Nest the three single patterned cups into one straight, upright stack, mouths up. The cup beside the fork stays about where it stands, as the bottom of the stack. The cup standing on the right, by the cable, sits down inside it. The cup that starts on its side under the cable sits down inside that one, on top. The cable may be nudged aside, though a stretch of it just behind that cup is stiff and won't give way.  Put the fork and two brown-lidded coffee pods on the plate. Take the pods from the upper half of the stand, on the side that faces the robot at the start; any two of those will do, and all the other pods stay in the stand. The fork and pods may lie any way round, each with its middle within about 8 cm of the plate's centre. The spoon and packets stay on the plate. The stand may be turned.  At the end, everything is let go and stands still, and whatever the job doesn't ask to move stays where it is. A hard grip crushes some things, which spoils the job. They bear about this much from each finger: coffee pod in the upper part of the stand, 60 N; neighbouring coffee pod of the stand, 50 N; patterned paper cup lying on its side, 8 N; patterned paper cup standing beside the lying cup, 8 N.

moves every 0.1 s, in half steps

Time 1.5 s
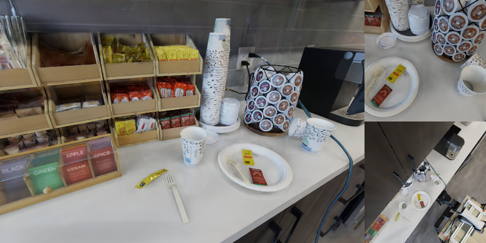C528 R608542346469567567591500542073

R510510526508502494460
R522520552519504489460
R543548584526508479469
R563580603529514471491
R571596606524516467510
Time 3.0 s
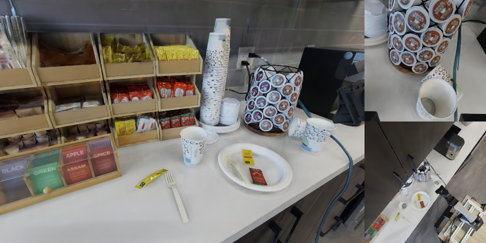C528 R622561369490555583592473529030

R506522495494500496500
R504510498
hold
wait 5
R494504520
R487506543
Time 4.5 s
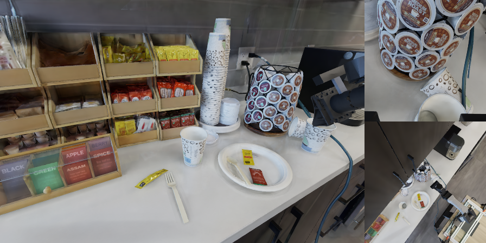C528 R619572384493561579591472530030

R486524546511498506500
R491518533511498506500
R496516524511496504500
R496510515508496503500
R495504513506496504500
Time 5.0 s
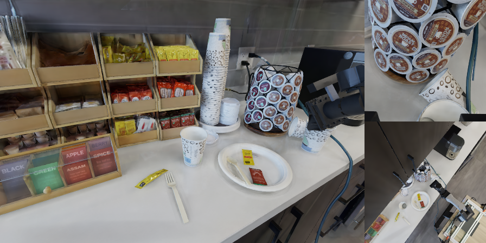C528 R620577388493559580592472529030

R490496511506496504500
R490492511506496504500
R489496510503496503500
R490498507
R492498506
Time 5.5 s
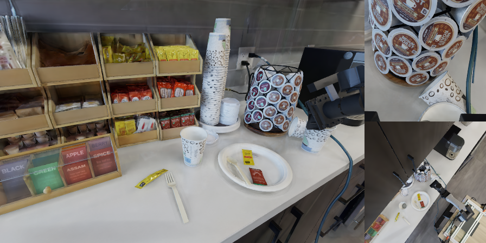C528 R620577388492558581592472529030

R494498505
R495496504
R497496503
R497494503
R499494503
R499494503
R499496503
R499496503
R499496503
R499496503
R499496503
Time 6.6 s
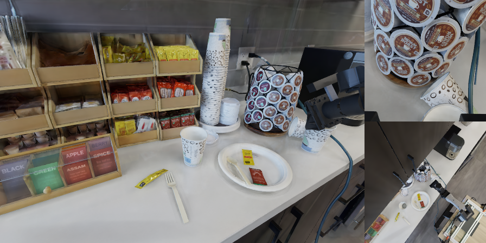C528 R619577389491557581591473530030

R499496503
hold
hold
hold
hold
R501502497500500500476
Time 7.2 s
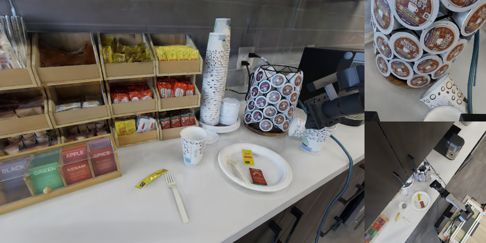C528 R619576389491557582592473530030

R501502497500500500476
R501502497500500500489
hold
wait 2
R502474495
R503448492
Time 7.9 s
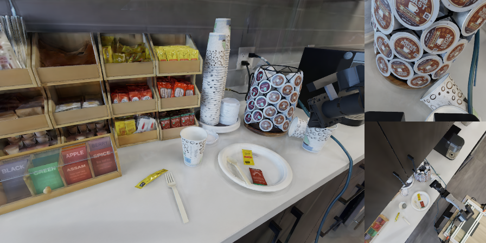C528 R619576389491558581591473530005

R492408482500498500500
R480366476503494501500
R439360462506484504500
R395376445506472504500
R362422430501462502500
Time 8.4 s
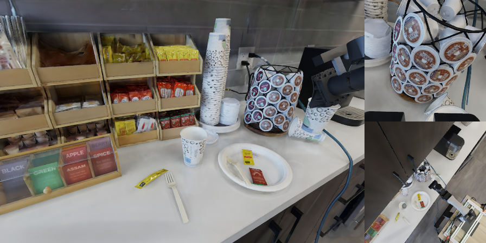C528 R608555386482552583589472536005

R352458423496460500500
R356470426493460499500
R358462431498460501500
R354452437501460502500
R351460441501460502500
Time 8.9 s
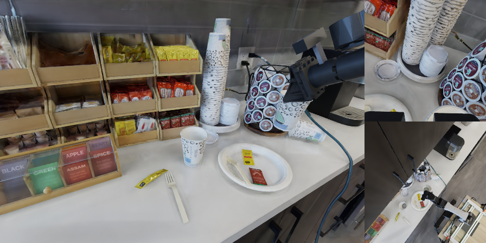C528 R576546374458550576576473560005

R351472441497460499500
R353478440497460497500
R365480441498462496500
R373478444499464498500
R406484453498472496500
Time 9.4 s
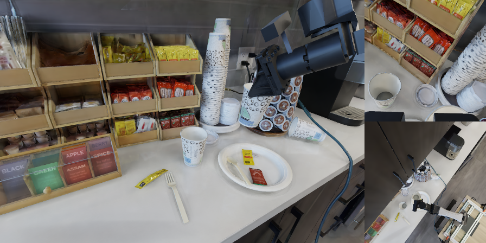C528 R546539364439548563558473577005

R431490466498478496500
R468500478496488495500
R490506487495494494500
R500508491496496495500
R500508491497496495500
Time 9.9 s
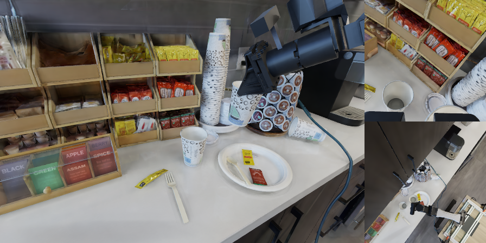C528 R539538361435548559553473580005

R498506492
R501506493
R499506494
R497502495
R497500497
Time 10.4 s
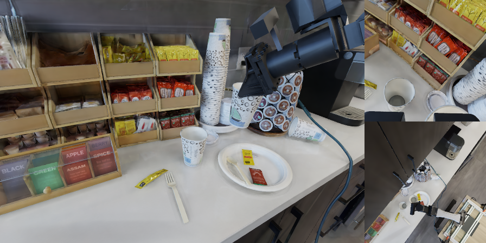C528 R540539361436550558552473581005

R497498499
hold
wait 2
R471502498501494502500
R443504496503486505500
R404510492502476508500
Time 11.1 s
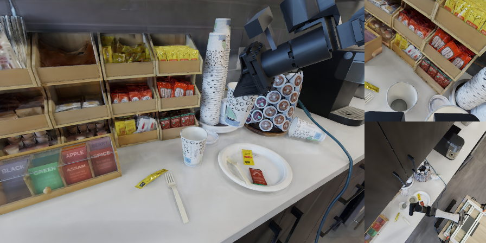C528 R535539360433549556549473583005

R380514487502468510500
R377510491505470511500
R386508491505474511500
R413502494504484509500
R435500497503492507500
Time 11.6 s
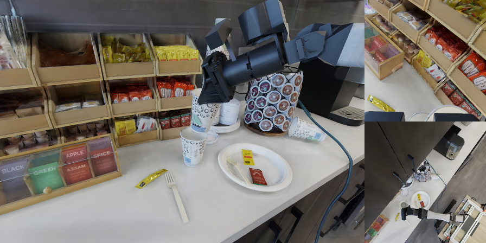C528 R513544359423546544536474590005

R464510499501496502500
R483520501
R495532504497500495500
R498538505497502493500
R498544505498502492500
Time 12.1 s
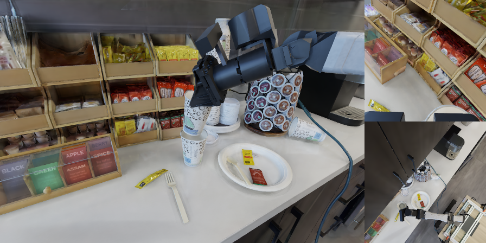C528 R508546358422546543534474590005

R498546505498502492500
R496558506497502488500
R492574506496502486500
R490590507495502485500
R492594506494502483500
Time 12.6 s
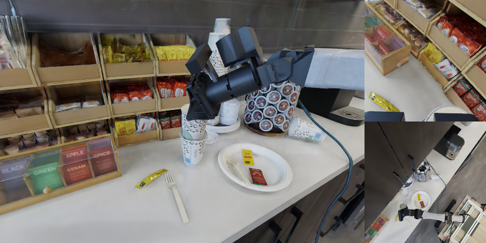C528 R506556359424550541532474591005

R496576506498504486500
R499560507499504489500
R500546509501504493500
R500544509502504495500
R501536511503504497500
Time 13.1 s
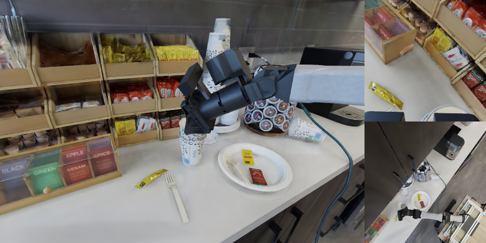C528 R505567358427557539529475592005

R502532510
R502524508
R502520508
R502516508
R502516508
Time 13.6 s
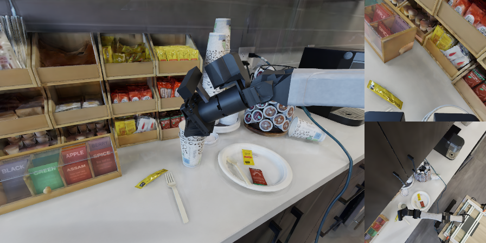C528 R505570359428557539529474592005

R503514507
R503508505
R500502504
hold
hold
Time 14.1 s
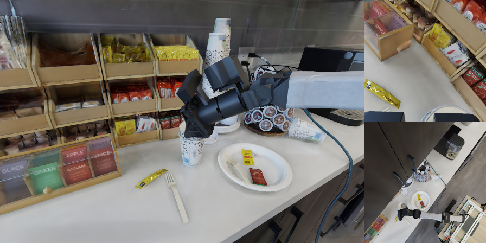C528 R505571360429557541531473591005

hold
hold
R500502500497500499515
R500502500497500499515
R500498500498500501509
R500492500
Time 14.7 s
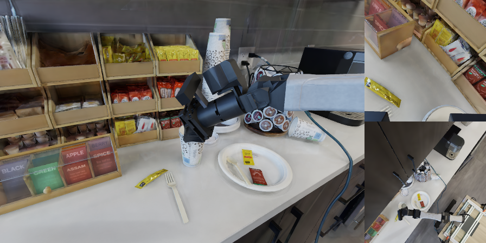C528 R505573360429558541530473591020

R500486500
R502486499
R502488499
R508458490
R517426479
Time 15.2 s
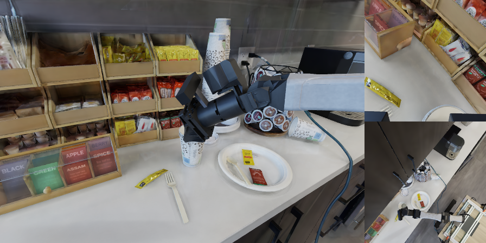C528 R505572359430558540530473592020

R538394467503502505500
R553362458507502510500
R582382449505510515500
R598418450503518516500
R562500434495536513526
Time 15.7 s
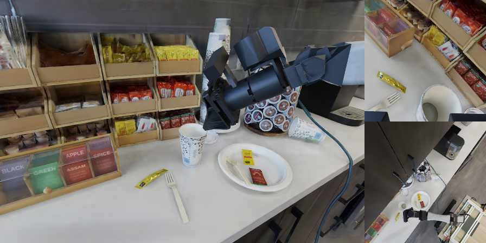C528 R519557351430557543535474590025

R509562425489550510526
R459592416484564514515
R441602410482572517500
R441600426483584521500
R453600442484594523500
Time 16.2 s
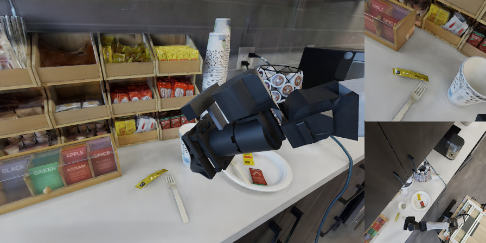C528 R511574330444559559564484576046

R459582455487594524500
R466568456487592524500
R482550466491576518500
R497544475492562512500
R520534491495544503500
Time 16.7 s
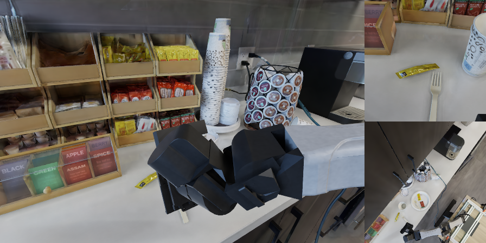C528 R501585320465558574590500543046

R528526503499528498500
R528518507500518496500
R521514508502510495500
R516512506500508496500
R511510506501506497500
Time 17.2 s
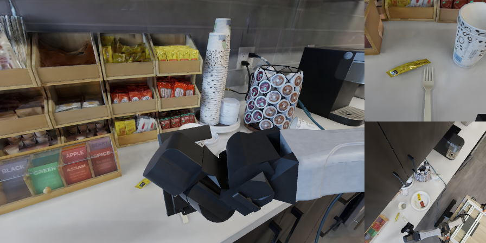C528 R503587320472559576594499535046

R509510505
R503508503
R503510501
R502510499
R502510499
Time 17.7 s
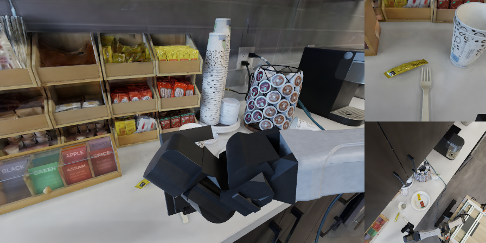C528 R504587320473558577594499533046

R502508499
R502508499
R502506499
hold
hold
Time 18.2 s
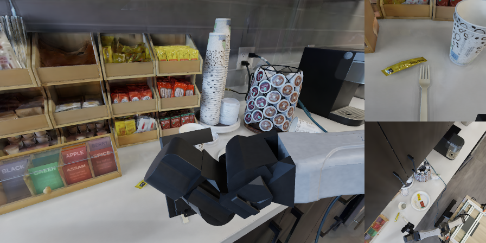C528 R505588320474559577594498533046

R496496502
R496496502
R496496500
R496496500
R496496500
R496496500
R496496502
R496496500
R496494500
R497496499
R491510518
R484524536
R482542548
R487554552
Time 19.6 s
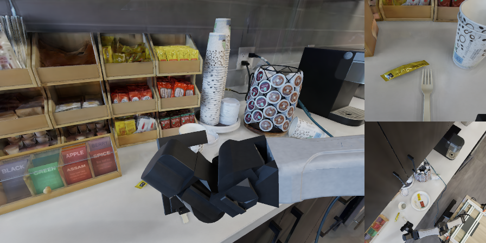C528 R502592324474558577595499532046

R493552538
R490542520
R488530503
R488528499499494503500
R492522497
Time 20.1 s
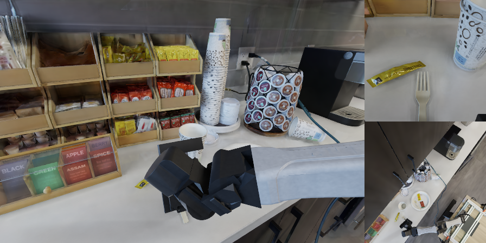C528 R501599330475557578595499532046

R500524496
R502520495497496497500
R506520493496496495500
R505518491496496495500
R506518493496496495500
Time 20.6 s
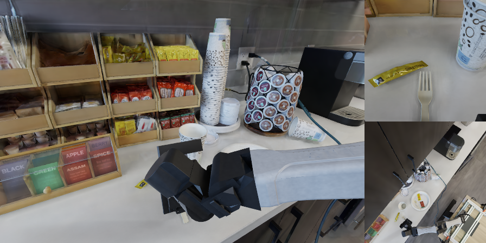C528 R501600330474557578595500532046

R506516493497498495500
R505512496
R503508497
R504508498
R504508498
R504506498
R504508498
R504508498
R504506498
R504506498
R504506498
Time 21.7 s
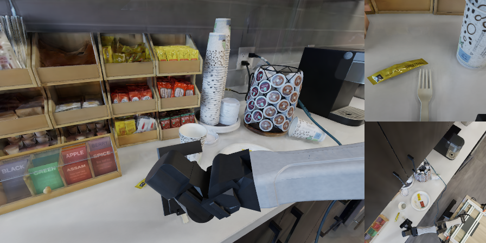C528 R501601329474558577594499533046

R504506498
R504506498499498498460
R504506498499498498460
R506506499498500496468
R512506501500500496489
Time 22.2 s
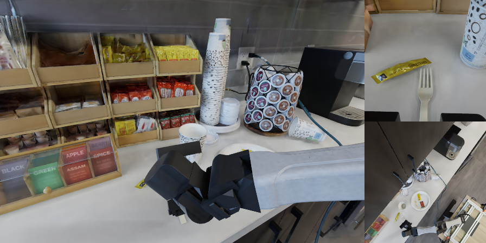C528 R500601329472558577594501534010

R511506499500500496491
R511506499500500496491
R511506499500500496491
R516474491
R522442481499502494491
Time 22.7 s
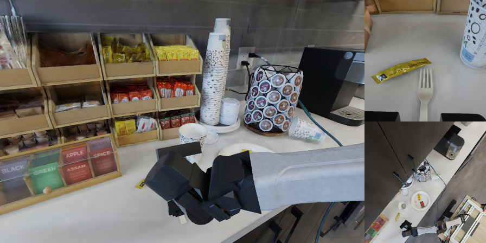C528 R500601329472558577594500534010

R539394475499506498491
R549346473500508504491
R582334486504516514491
R599326505508522527491
R622350534510528531491
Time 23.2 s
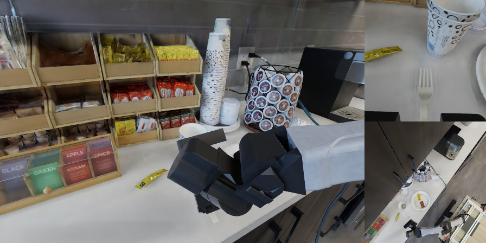C528 R520591323484564575594488530009

R623378560512532532491
R610412604512538532491
R600432635513540529491
R578438655516538530491
R567436663518536529491
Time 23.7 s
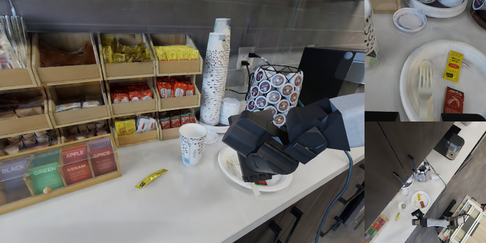C528 R550589342503565576599485508009

R539448641519528531491
R517462618521520530491
R490488573518508529491
R469512538516500526491
R459516521515498522491
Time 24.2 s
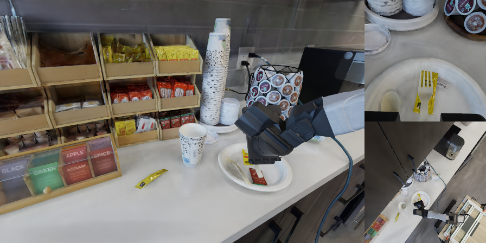C528 R560593357511562577599489496009

R458512519515498522491
R456486520515498522491
R455464521515500524491
R455456523515500524491
R458456519513500523491
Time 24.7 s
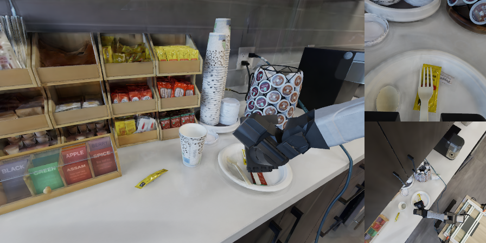C528 R560599357510562578599489496009

R458456519513500523491
R458458519513500523491
R462458518512500521491
R467462515510500517491
R475466512509500514491
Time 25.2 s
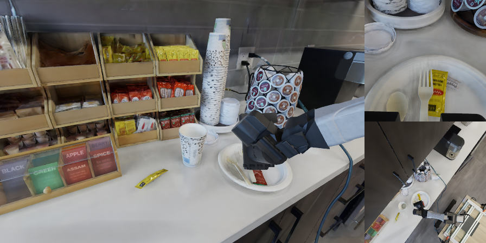C528 R556597359506560580600495496009

R484472508507500510491
R495482503503500505491
R501486502
R503488501
R503490501
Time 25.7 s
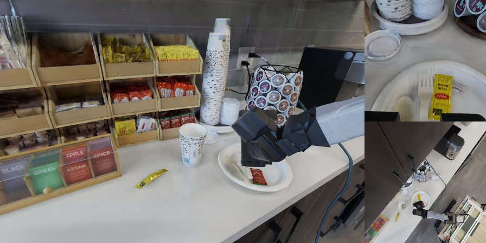C528 R555595359504559581600498496009

R504494500
R504498500
R506502499
R506504499
R504504500
R504504498
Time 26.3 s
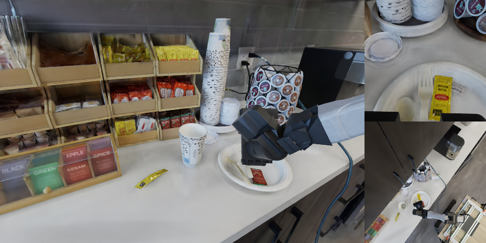C528 R555594359504558581600499496009

R504502498
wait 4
R498508501
R496516502
R496524502
R495532503
R495532503500500500514
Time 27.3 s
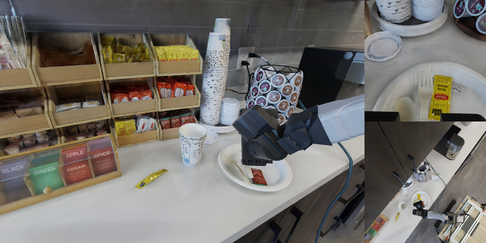C528 R555594359504559581600499496009

R496532502500500500513
R500532500499500498512
R502534499
R501536497
R503536497
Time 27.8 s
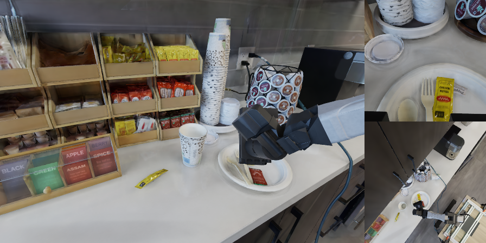C528 R554593360503558582600501496021

R505536496
R506532495497500495500
R508494494
R504454494
R513400481503504497500
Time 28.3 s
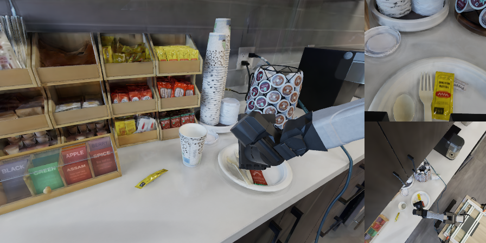C528 R555597359505559580600497496021

R523356465506508495500
R549314482522518496540
R571290507539528498540
R597298533546536494534
R609316545545540488513
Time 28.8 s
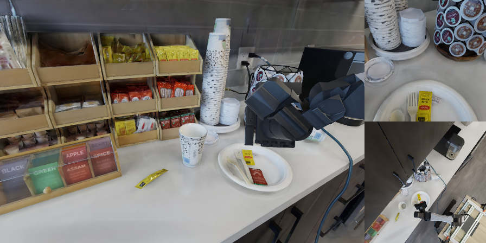C528 R562571357514548587599497486066

R604334567541540488500
R594342584539540489500
R578342607538536491500
R564348620537534490500
R556384626530528488500
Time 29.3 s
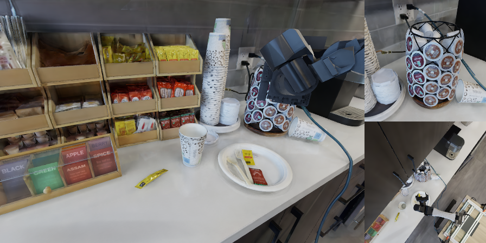C528 R575545376534527590593501464067

R552424626522522485500
R550462598511514486500
R542474576506508489500
R525472539506502493500
R507466521
